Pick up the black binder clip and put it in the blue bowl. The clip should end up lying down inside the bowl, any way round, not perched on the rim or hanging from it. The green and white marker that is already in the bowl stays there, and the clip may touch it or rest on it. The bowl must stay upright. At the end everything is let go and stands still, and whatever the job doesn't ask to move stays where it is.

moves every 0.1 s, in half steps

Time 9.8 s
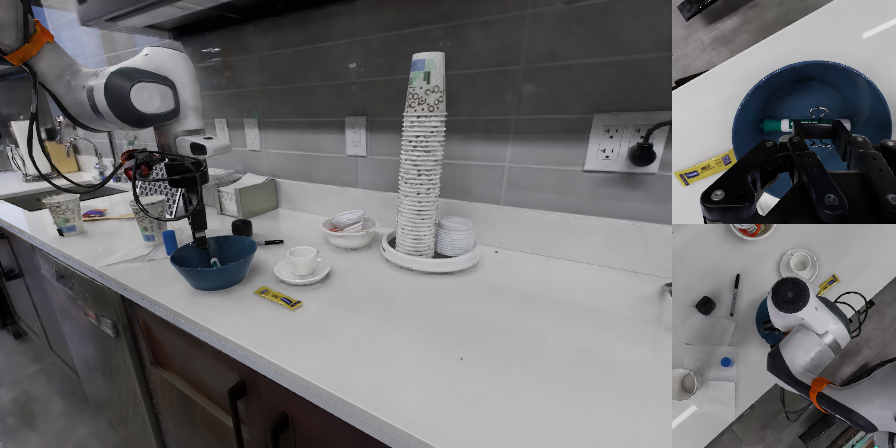C519 R429563408500600500452500588032e379437318

R499494504
R497494503
R497494503
R498496501
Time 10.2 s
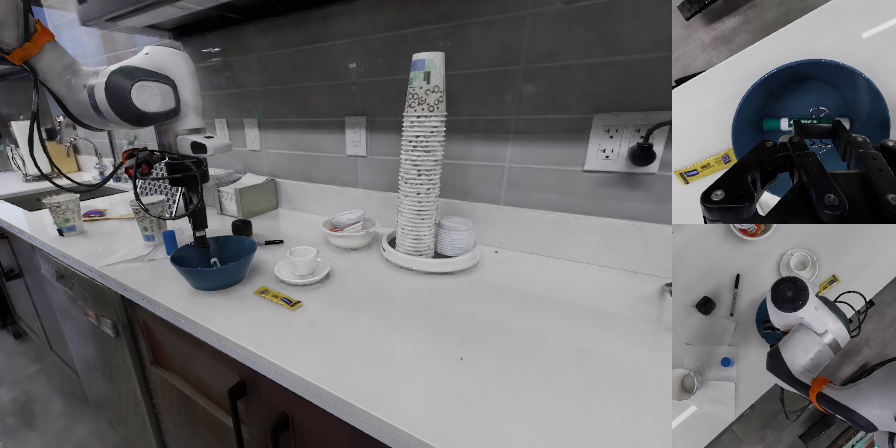C519 R429563408500600500452500588032e379437318

R498496501
R496498501
R496498501
hold
hold
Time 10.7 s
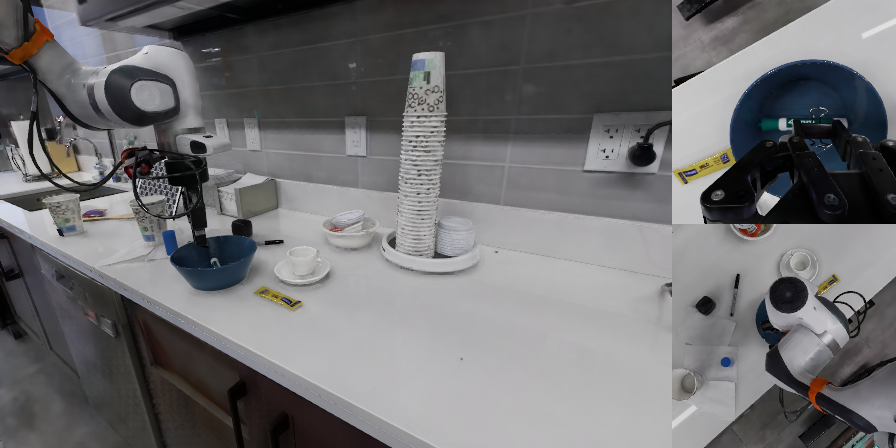C519 R428563408500600500452500588032e379437318

hold
hold
hold
R500528498
R502552499
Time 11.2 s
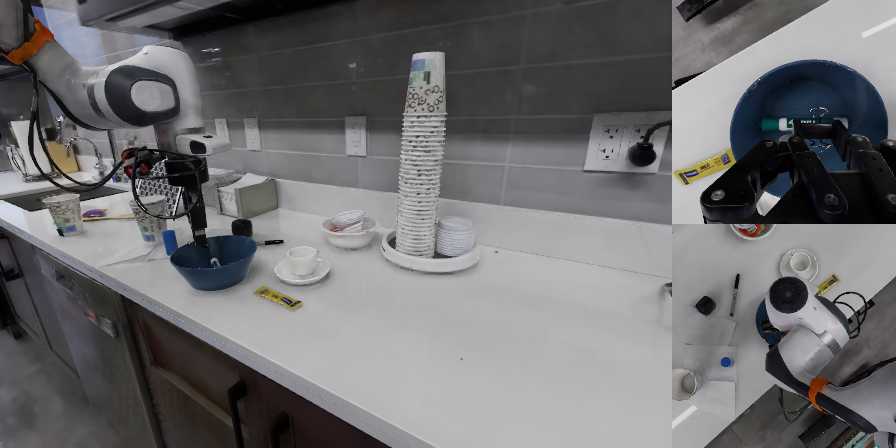C519 R428563408500600499453501588032e379437319

R502560499
R503570503
R505568505
R504562507
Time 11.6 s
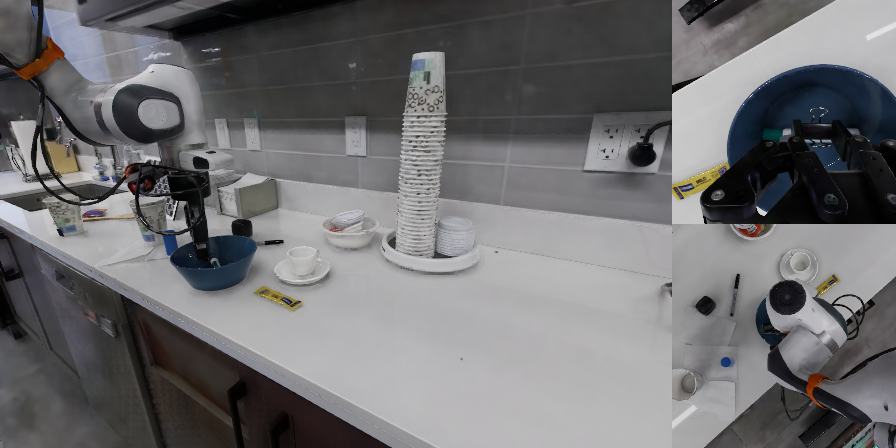C519 R429571407499600498453502588032e383438322

R502554507
R502546507
R502538507
R502534507
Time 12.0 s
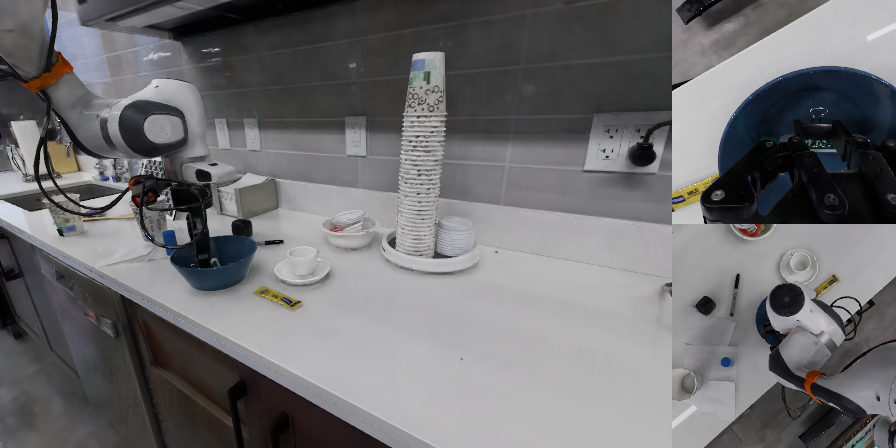C519 R428576407499600497453502588032e386439324

R503532505
R503532505
R503534505
R503530505
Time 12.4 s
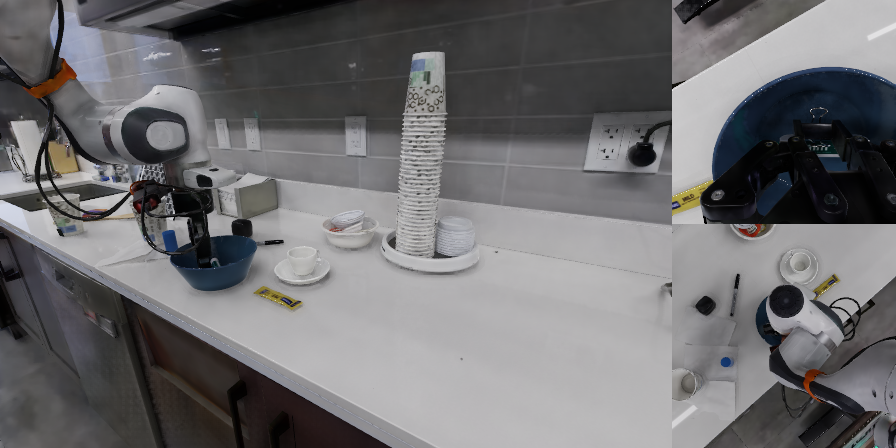C519 R428578408499600498453502588032e387440325

R503524503
R503520503
R505516503
R505514503
